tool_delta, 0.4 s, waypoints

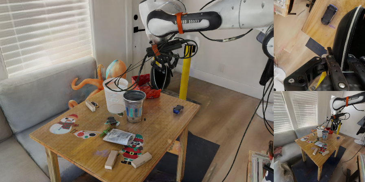R 151 456 972, 33 94 0, -94 33 3, 18. Camera 620, 0 49 87, 100 0 0

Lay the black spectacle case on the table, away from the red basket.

R666499543504527523482
